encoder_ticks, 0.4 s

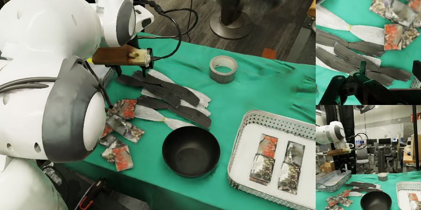R joints 4 2 21 -128 -8 130 2, 484 203 178, 3 -11 -99, -47 88 -11, 70. Camera 10 -227 961, 45 32 -83, 58 -82 0
2089,2074,2291,589,1959,3522,2066,70

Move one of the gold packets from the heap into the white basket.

2116,2184,2298,546,1873,3652,2158,70
